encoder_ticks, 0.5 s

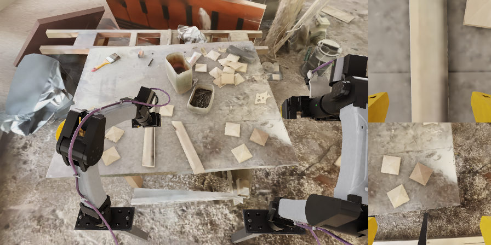R joints -14 76 97 -83 -6 -11, 272 -360 318, 47 -1 -88, -2 -100 0, 93. L joints -19 111 73 -32 -7 -22, 406 191 50, 35 1 -94, 7 -100 2, 74. Camera -121 -6 843, 56 3 -83, 2 -100 -2
1892,2918,3148,1105,1983,1923,93,1829,3312,2874,1683,1965,1800,74

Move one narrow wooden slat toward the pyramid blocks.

1892,2918,3148,1105,1983,1923,93,1826,3323,2864,1685,1956,1789,74
